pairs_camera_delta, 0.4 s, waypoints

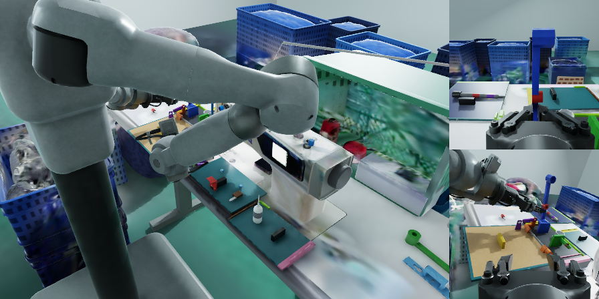R -152 -55 1099, -10 -23 97, 95 -30 3, 58. L -150 -209 1348, 76 -8 64, 60 46 -66, 10. Camera 711, 0 -82 -58

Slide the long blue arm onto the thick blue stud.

R: position x=+0 y=+0 z=+0 rotation rx=+0.0 ry=+0.0 rz=+0.0 grip=-1 | L: position x=-5 y=+7 z=-1 rotation rx=-0.5 ry=-0.4 rz=+0.7 grip=-4
